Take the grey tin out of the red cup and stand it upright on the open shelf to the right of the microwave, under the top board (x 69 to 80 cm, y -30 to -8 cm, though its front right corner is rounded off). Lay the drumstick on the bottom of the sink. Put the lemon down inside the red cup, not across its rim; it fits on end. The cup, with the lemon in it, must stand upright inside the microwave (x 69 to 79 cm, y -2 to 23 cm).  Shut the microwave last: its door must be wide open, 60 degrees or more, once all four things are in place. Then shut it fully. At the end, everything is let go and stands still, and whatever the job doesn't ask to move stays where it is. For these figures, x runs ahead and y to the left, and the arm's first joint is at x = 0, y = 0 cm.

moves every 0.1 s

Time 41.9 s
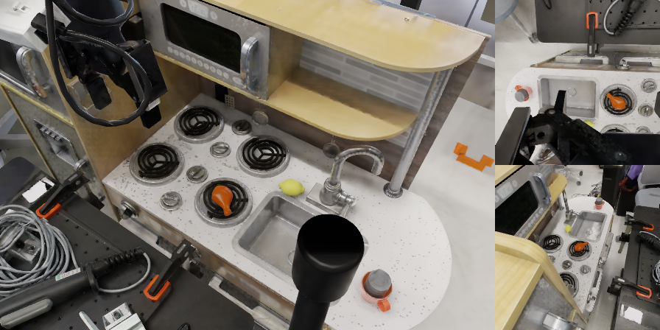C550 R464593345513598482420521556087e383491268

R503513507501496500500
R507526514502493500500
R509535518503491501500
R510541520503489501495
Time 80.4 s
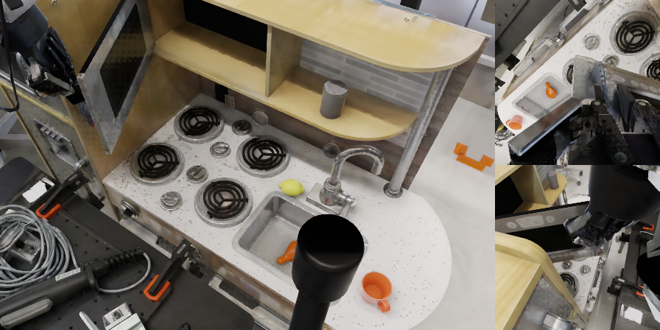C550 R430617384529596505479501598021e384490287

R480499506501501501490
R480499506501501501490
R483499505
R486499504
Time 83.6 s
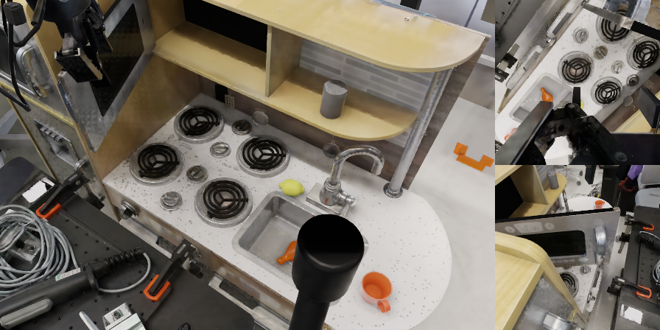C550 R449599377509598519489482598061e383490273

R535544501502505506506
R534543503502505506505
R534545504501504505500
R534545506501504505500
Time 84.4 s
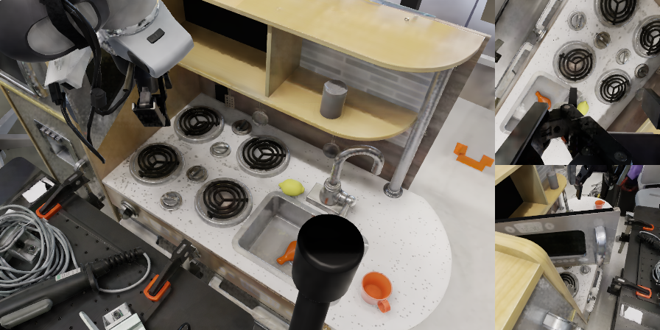C550 R468619379504597525497475597067e403490291

R534548512500504504500
R534548512500504504500
R533547513500504504500
R534548513501504504500
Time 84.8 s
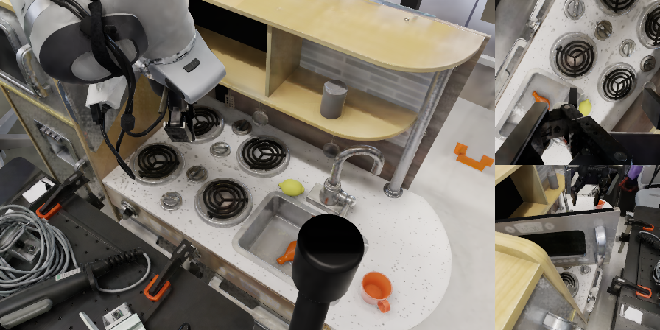C550 R477630381503596527501473596067e414493301

R534550514501504503500
R532549514501504503500
R531551515501504503500
R530551516501503503500
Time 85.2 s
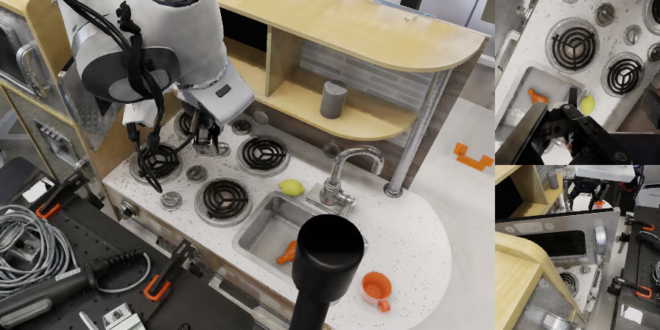C550 R486640384504596528505472596067e424499310

R529550517502503503500
R529551517502504504500
R529552517502504504500
R528551517502504504500
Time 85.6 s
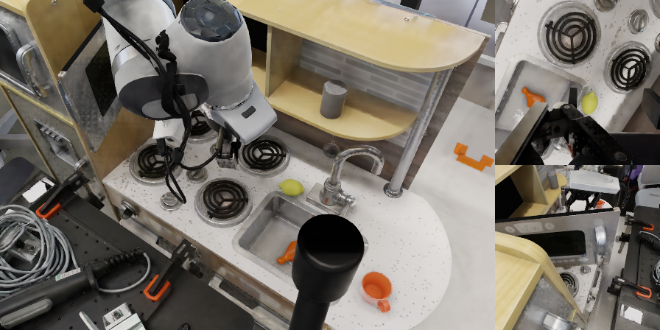C550 R495651386503596529508470595067e435508316

R529551518502504503500
R529552518503504503500
R528551518503504503500
R528552518503504503500
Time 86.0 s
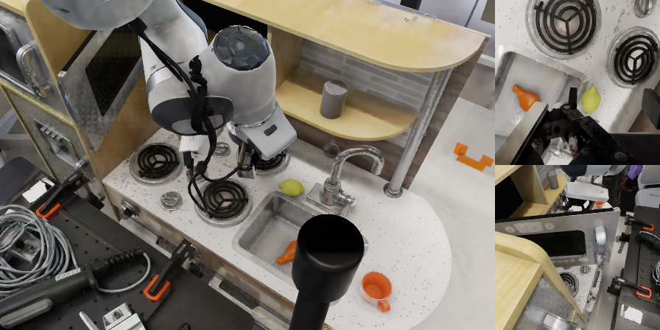C550 R503662389503595531512469594067e444517320

R528553517503504503500
R527552518503504503500
R527552518503504503500
R525550517503504503500
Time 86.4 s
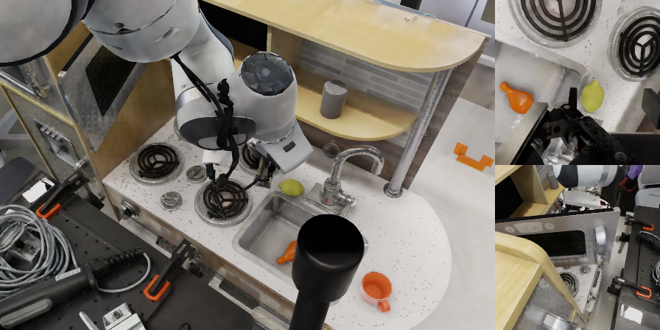C550 R511673392504595532515467593067e452528323

R523546516503504503500
R519542514503503503500
R512533512503503503500
R508529511502502503500
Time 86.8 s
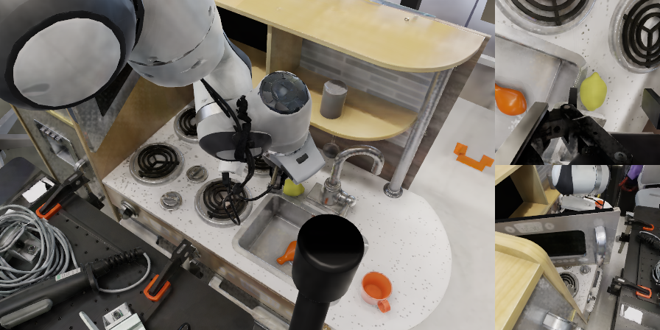C550 R518681395504594534518466592067e457537325

R505526510502502503500
R504524509502501503500
R502524508501501503500
R501523506501501503500
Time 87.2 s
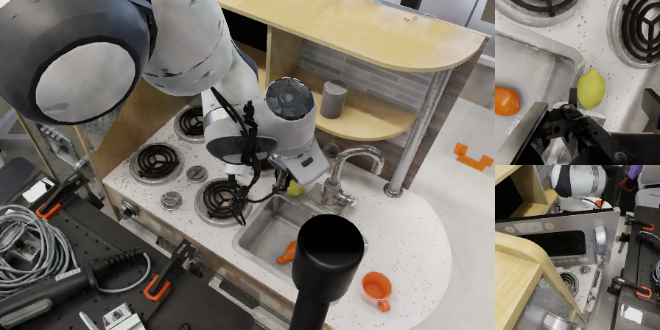C550 R521684397505593535518465592067e458541325

R501523506501501504500
R501523505501501504500
R500523505501501504500
R498521504501501504500
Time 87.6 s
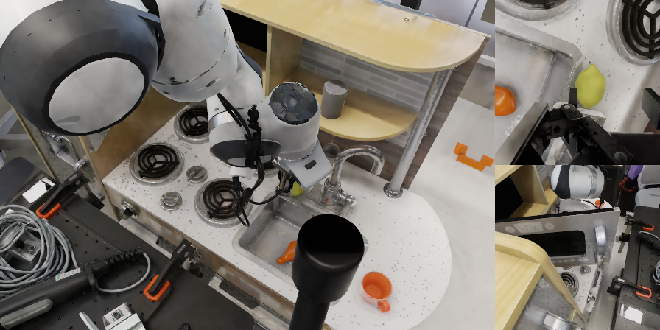C550 R523686397506593536519464591067e459544326

R495518503501501504500
R493516503500500504500
R493514503500500504500
R492514503500500504500
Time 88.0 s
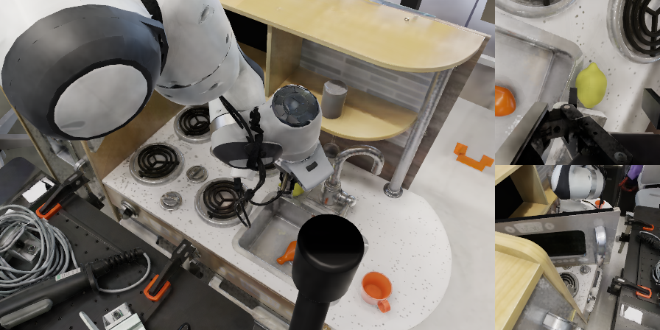C550 R523687397506593536520464591067e460545326

R492514503500500504500
R493513503500500504500
R495510502
R498505501
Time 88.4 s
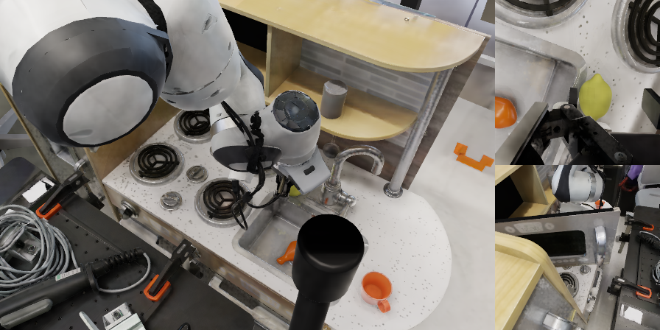C550 R521690398503593536520464591067e460547326

hold
R501498500
R500497500
R500498500
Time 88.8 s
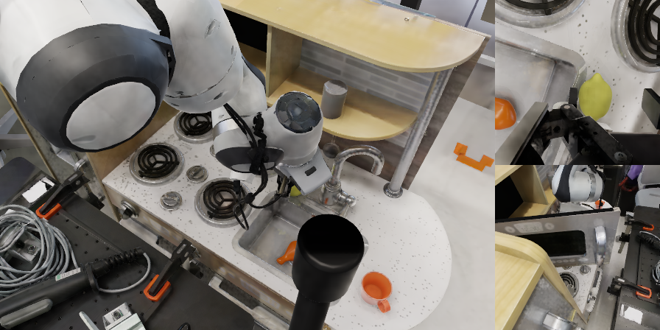C550 R522690398502593536521464591067e461548326

R499498499
R498499499
R499499499
R499499499
R499499499
R499499499
R499499499
R499499499
R499499499
R499499499
R499499499
R499499499
R505504500
R510509501
R514512502
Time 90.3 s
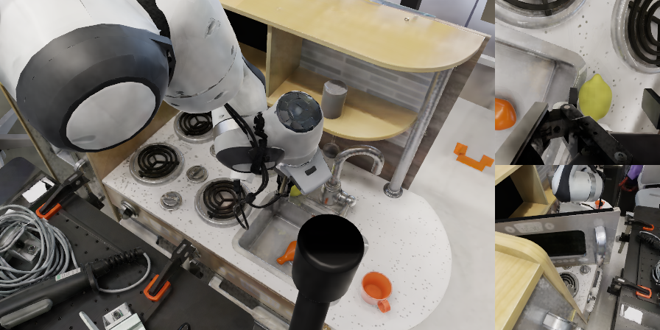C550 R522691398501593536521465591067e461548326

R515513502
R515516502
R513518502
R513519502
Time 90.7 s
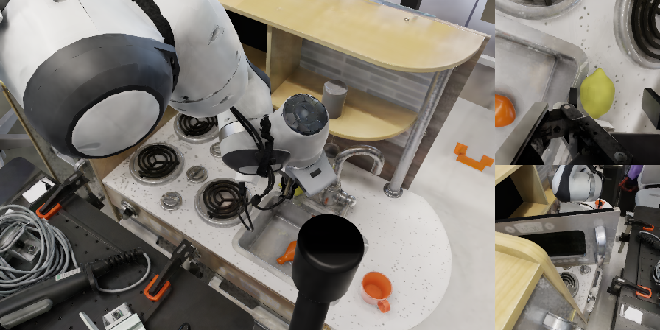C550 R524692398501593536521465591067e461551326

R512517502
R511517502
R510517501
R509515501
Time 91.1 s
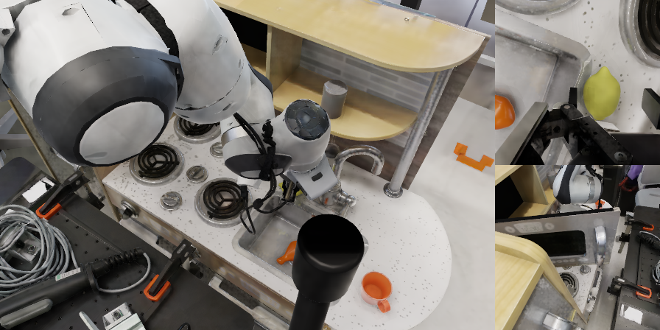C550 R525695398501593535521465591067e462553326

R509514500
R509513500
R508511501
R508510501
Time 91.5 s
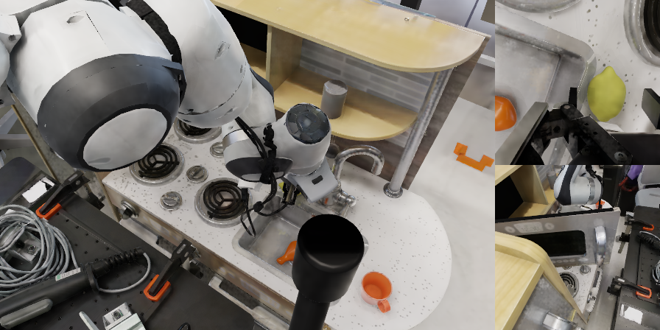C550 R525697397501594535521465591067e462554326

R507508502
R507508502
R507508502
R507508502
R507507502
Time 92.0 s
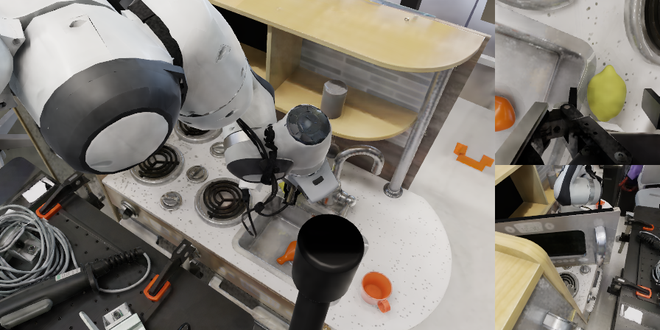C550 R526697398501593536521465591067e463556326

R505506501
R504503500
R502501500
hold
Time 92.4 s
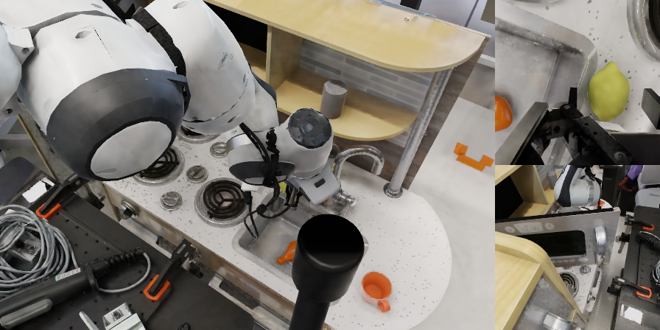C550 R527699398502593536521465591067e463558327

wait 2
R499499499
R499499499
R499499499
R499499499
R499499499
R499499499
R499499499
R499499499
R499499499
R499499499
R499499499
R499499499
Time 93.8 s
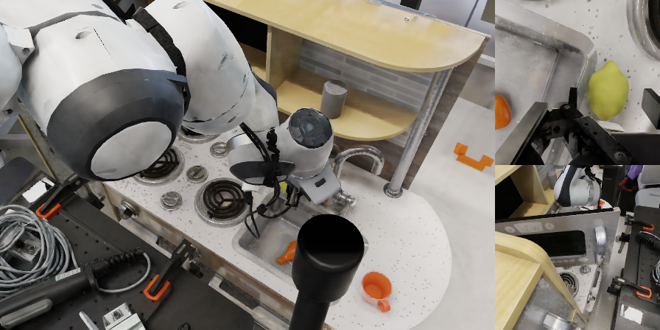C550 R527699398502593536521464591067e463558327

R499499499500500500460
R499499499500500500460
R499499499500500500460
R498499500500500500460
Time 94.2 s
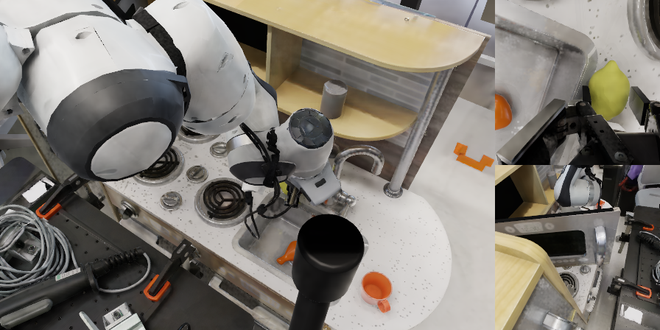C550 R527699398502593536521464591039e463558326

R499499500500500500460
R499499500500500500464
R496494498500500500466
R493488495501500499466
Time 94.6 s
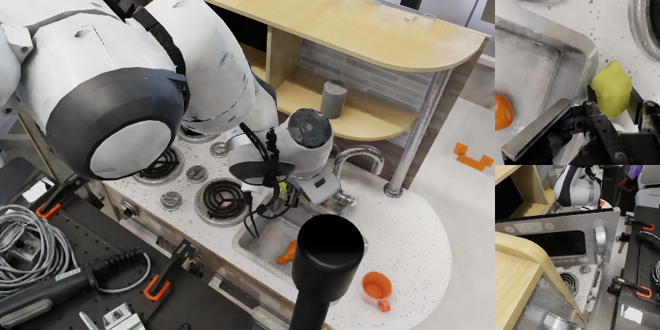C550 R526699398502593536520465591034e463556326

R489474485498502499466
R485461476496503500490
R489455462490507500490
R495453449484511500490
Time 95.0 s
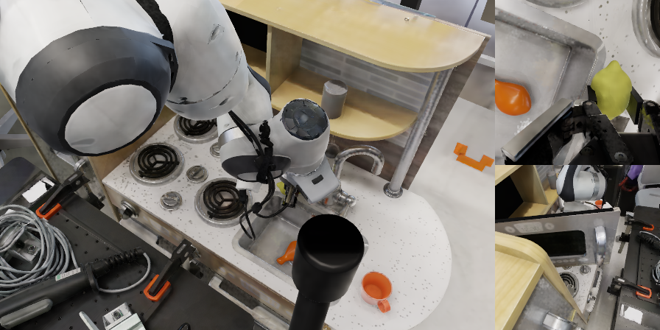C550 R525691390504595531522469592034e460547326

R499459447481513501490
R498465452480513502490
R499471458481513502490
R501476460481512501490
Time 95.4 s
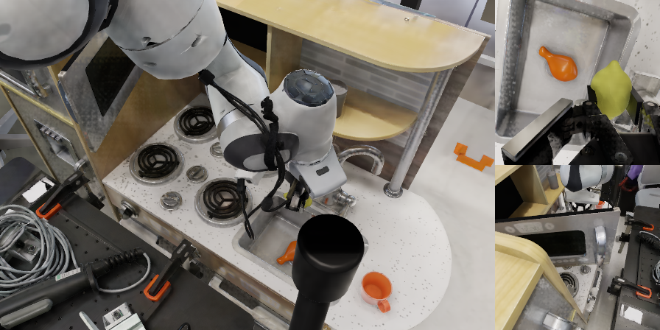C550 R527680375507599512533486593034e451535331

R507481459482512499490
R511483459482512498490
R513486462483511497490
R518489464484510494490
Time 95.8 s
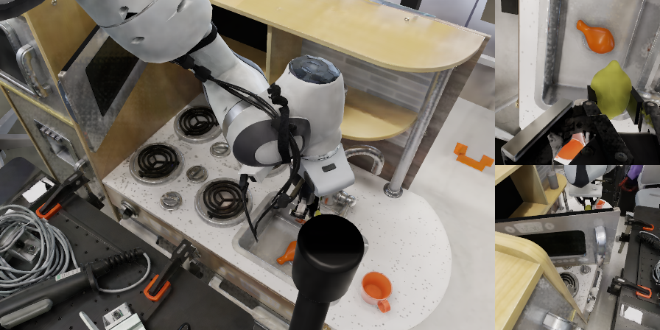C550 R531675361509599495544501590034e445533335

R523493466484509491490
R526497468485507489490
R530504471486506487490
R533508474487504484490
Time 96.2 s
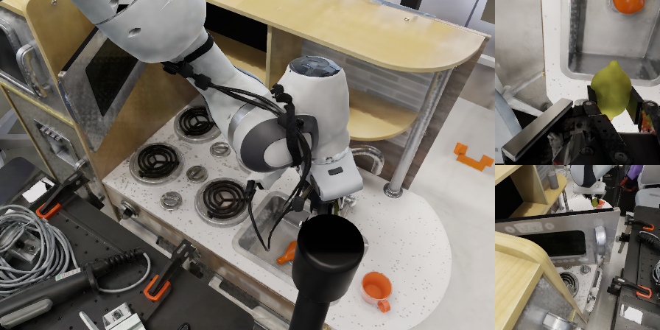C550 R538673349517597481551508585034e441535339

R539512477488502481490
R542515480488500478490
R544517482488498477490
R546517485488497476490
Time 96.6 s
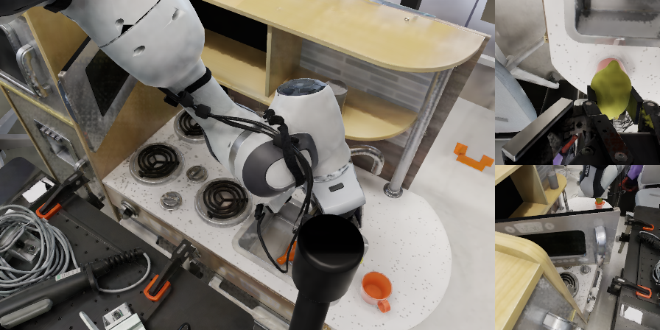C550 R548675339534590471555506583034e439544345

R547517487489496476490
R548517490489495476490
R539514498492495482490
R535517503493495484490
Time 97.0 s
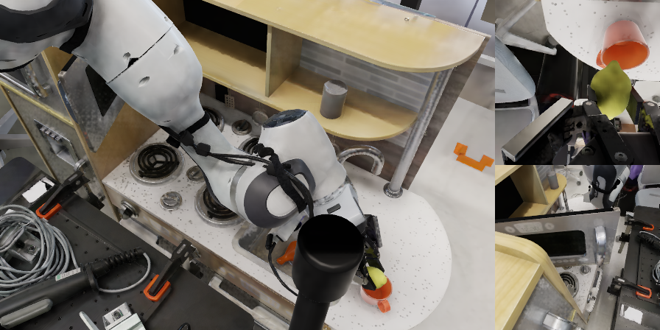C550 R557679331550579464556503583034e437559351

R532519507494495485490
R529517509495495487490
R522520513496495490490
R515522517498496493490
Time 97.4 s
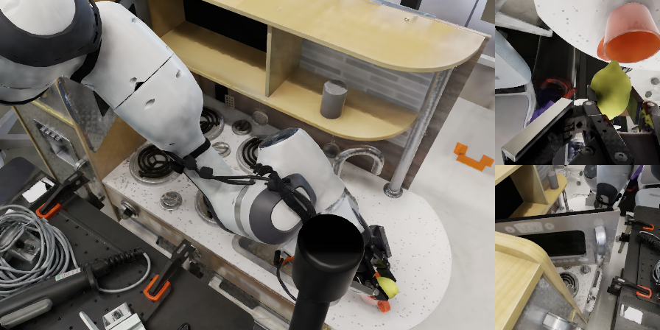C550 R563682328557572461555502584034e436569353

R510521520499496495490
R509516521500496496490
R508515521500496497490
R507514520501497497490
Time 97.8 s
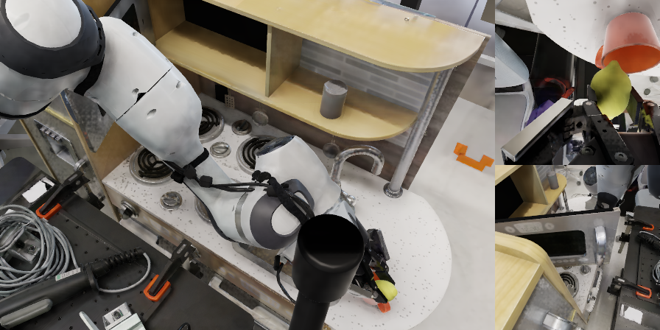C550 R563685329559570460554502584034e435574353

R506514520501497498490
R505515519501497498490
R505517519501497498490
R505515519501497498490
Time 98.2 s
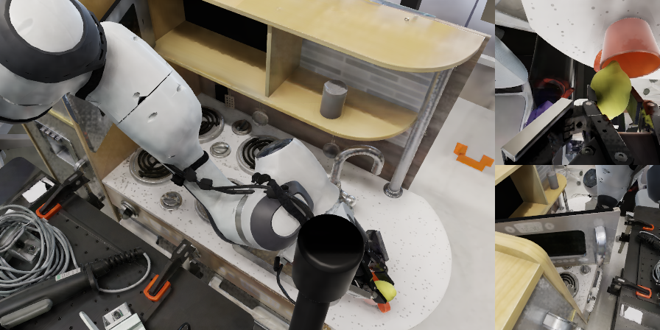C550 R563687329559570460554502584034e435576353

R505514519501497498490
R505512519501497498490
R505510518501498498490e501510499
R504509518501498498490e501509499
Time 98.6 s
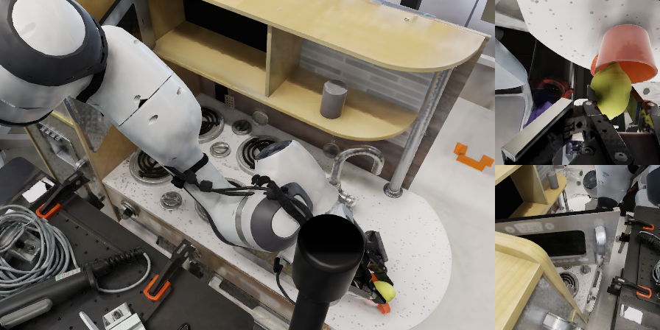C550 R563688330560570460554501584034e435577353

R504509518501497499490
R504508515501497499490
R503507510
R502505505
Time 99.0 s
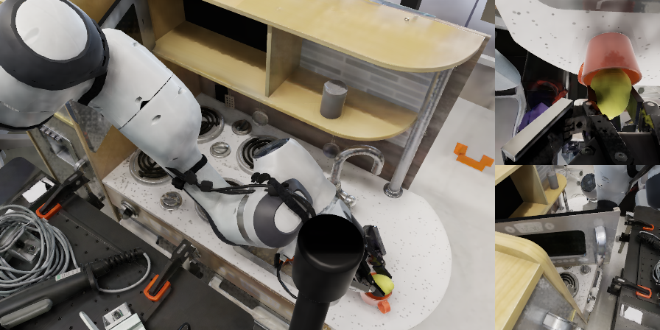C550 R564690334561569462552500585034e435578353

R501502501
hold
R501499499
R501498498
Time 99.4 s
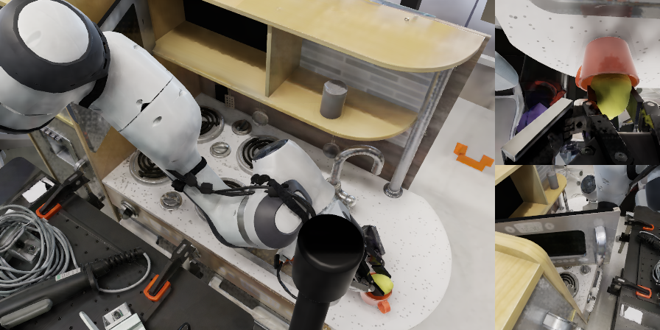C550 R564691334562569463552500586034e435579352

R501498498
R500498499
hold
R499499501
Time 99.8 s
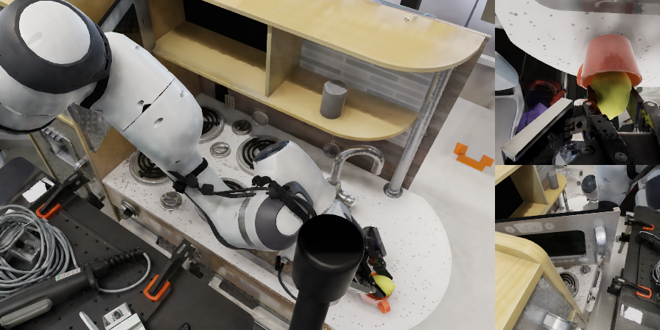C550 R565690334562569463552500586034e436579352

R499499501
R499499501
R498499501
hold
R498500500
R498501499
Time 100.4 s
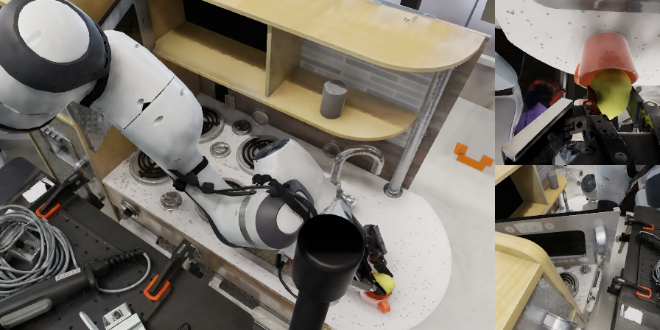C550 R565690334562569463552499586034e436579352

R498501499
R498501498
R498501499500501501540
R498501499500500501540
R498500499499500501540
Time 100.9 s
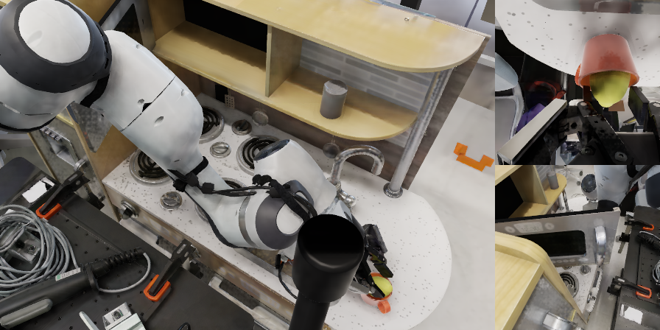C550 R565690334562569463552499586047e436579352

R498500499499500501540
R499500499499500500530
R499500499499500500521
R498507499502502504511
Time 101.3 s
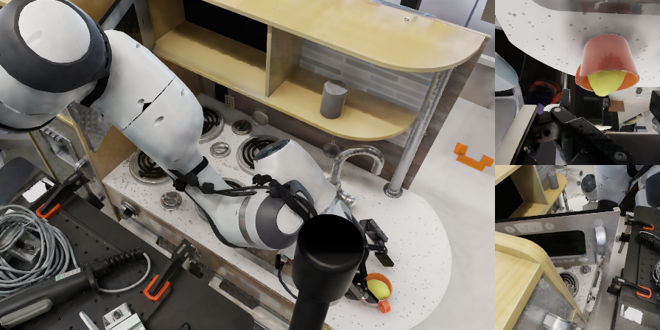C550 R564690334561570463552500585081e436578352

R497512500503504506500
R498515501505505507500
R501513503505505507500e522489486
R504512503504503505500e519494488
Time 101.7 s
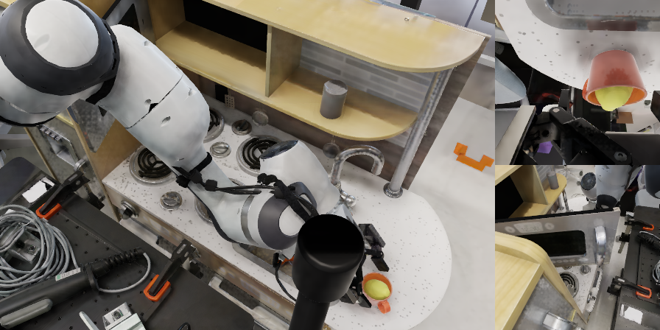C550 R562694333555575462555501583081e439576350

R505511503503502503500
R505512502
R503513502
R502514502
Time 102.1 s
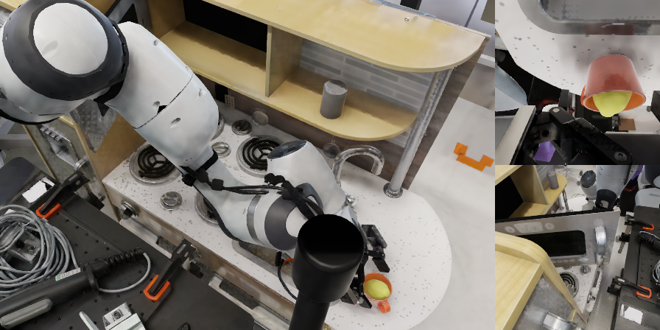C550 R563696334553577464556500583081e442574349

R503513501
R504512500
R505511499
R505510499
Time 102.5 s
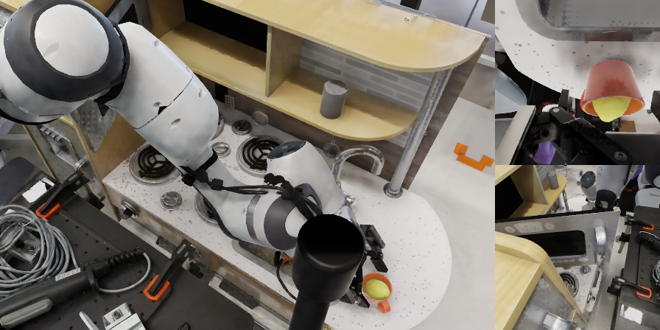C550 R562696334552577464557501582081e443575348

R505509499
R505509499
R505509499
R505506499
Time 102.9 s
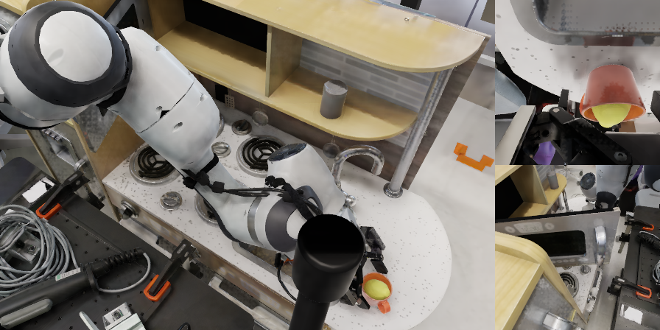C550 R563698334552577464556501583081e443576348

R504503499
R503500500
R502497500
R501496500
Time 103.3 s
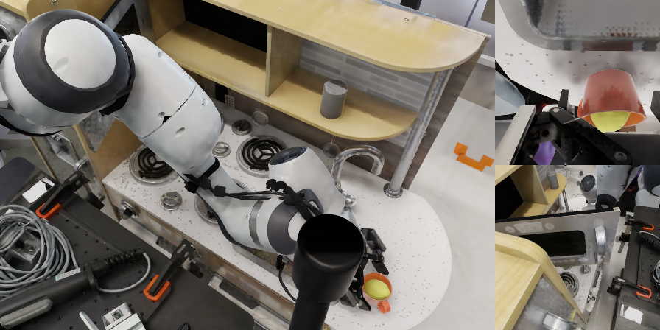C550 R564700334553577464557500582081e443578347

R500496499
R499497499
R498498500
R497499500
R497499500
R497499500
R497499500
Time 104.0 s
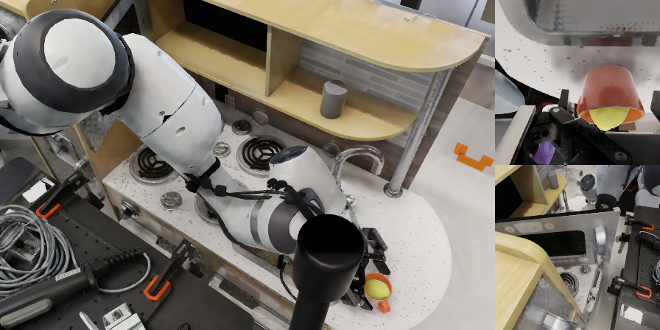C550 R564699334553576463557500582081e443578348

R497499500
R498499499
R498499498
R499499498
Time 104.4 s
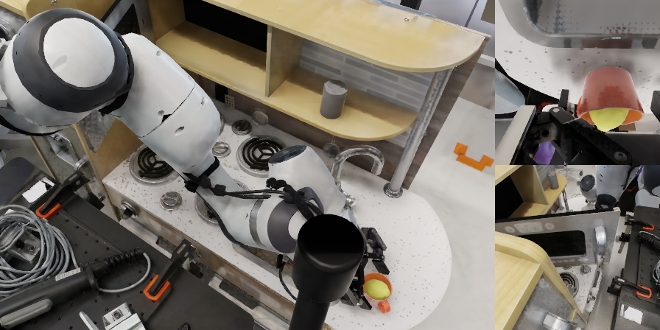C550 R564699334553576463557500582081e443578348

R499499499
hold
hold
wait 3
R500499500500500500460
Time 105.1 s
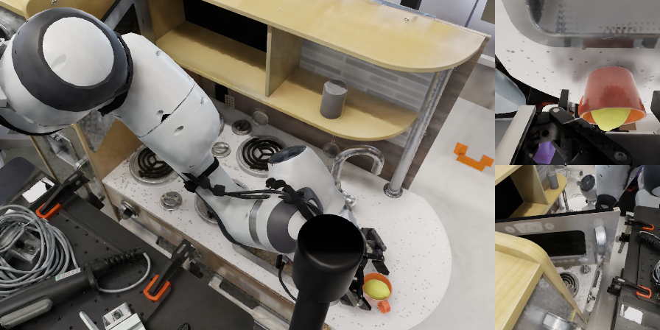C550 R563699334553576463557500582080e443578348

R500499500500500500460
R500499500500500500460
R500500500500500500460
R500500500500500500460
